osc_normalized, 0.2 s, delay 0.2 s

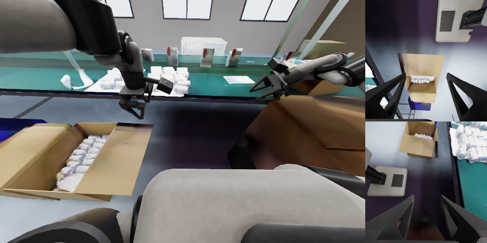R 448 -252 158, 13 68 -72, 98 0 18, 58. L 354 200 153, 3 1 -100, -100 1 -3, 89. Base. Camera 62 61 390, 69 -1 -72, 0 -100 2

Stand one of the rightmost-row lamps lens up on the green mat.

[0.000, 0.000, 0.000, 0.000, 0.000, 0.000, -0.30, 0.000, 0.000, 0.000, 0.000, 0.000, 0.000, -0.98, 0.056, 0.029, 0.000]
